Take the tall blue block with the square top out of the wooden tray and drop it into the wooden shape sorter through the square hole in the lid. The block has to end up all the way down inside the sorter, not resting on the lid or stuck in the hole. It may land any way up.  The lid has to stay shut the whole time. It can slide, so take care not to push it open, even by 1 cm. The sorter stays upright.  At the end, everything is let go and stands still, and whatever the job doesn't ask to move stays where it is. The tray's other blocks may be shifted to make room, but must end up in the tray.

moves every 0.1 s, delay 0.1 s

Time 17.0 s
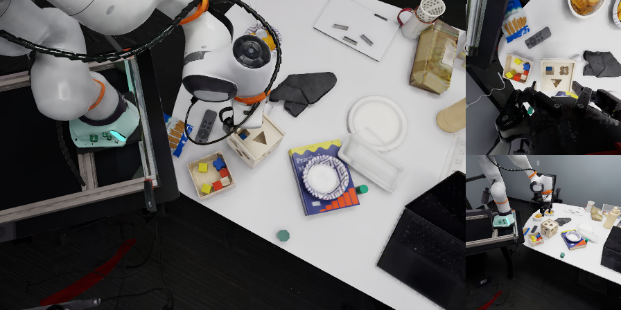C576 R508703326500600499573501569088e418562332

R500499502
R500500502
R500500502
R500500502
hold
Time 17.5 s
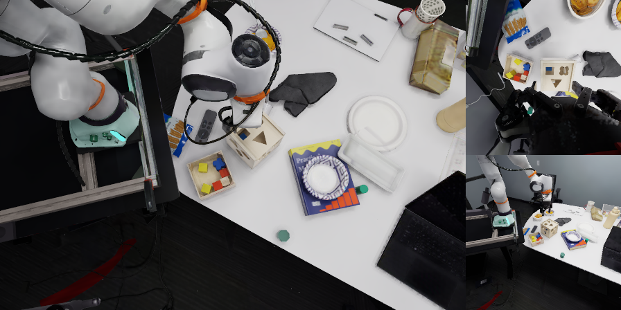C576 R507702326500600500573501569088e418562332

hold
hold
hold
hold
hold
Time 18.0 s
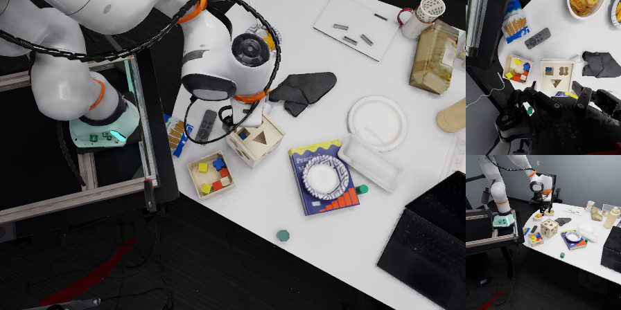C576 R507702326500600500573500569088e418562332

hold
hold
hold
hold
hold
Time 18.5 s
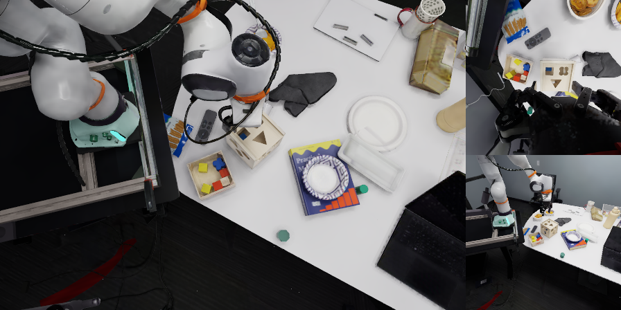C576 R507702326500600500573500569088e417562332

hold
hold
hold
hold
hold
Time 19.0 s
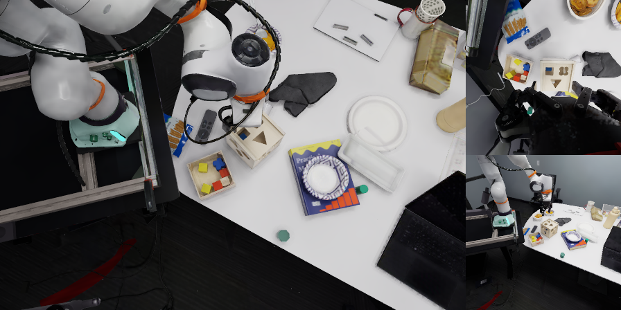C576 R507702326500600500573500569088e417562332

done
